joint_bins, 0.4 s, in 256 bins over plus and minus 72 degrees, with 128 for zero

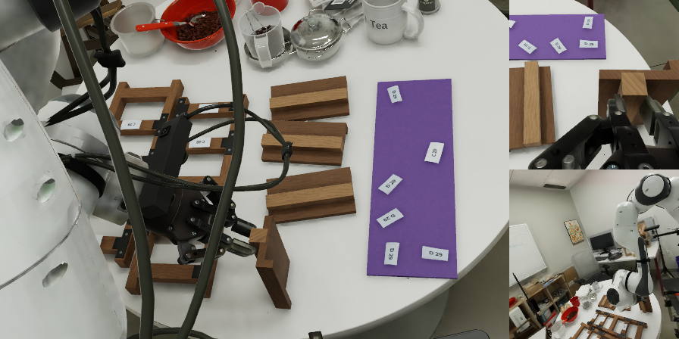R joints -5 26 16 -138 -55 116 -12, 362 -58 126, -24 -71 -66, -94 33 0, 22. Camera -84 -175 853, 61 10 -79, -15 -96 -23

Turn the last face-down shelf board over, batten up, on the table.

114 112 128 116 135 150 111 11
